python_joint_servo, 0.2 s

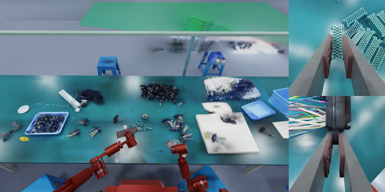R joints 130 -96 -107 -90 -21 114 52, 439 -294 49, 35 -33 -87, -71 -70 -2, 7. L joints -131 -107 149 -57 8 84 -78, 608 159 55, 55 18 -81, 33 -95 1, 12. Camera -60 -13 1259, 67 1 -74, 1 -100 0
right.servo_j([2.264, -1.680, -1.871, -1.578, -0.367, 1.994, 0.912])
right.gripper.move(0.007)
left.servo_j([-2.282, -1.861, 2.600, -0.998, 0.134, 1.466, -1.360])
left.gripper.move(0.012)

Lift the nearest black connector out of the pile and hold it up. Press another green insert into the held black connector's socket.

right.servo_j([2.275, -1.693, -1.966, -1.572, -0.407, 1.993, 0.875])
right.gripper.move(0.000)
left.servo_j([-2.251, -1.809, 2.625, -1.131, 0.126, 1.473, -1.294])
left.gripper.move(0.000)
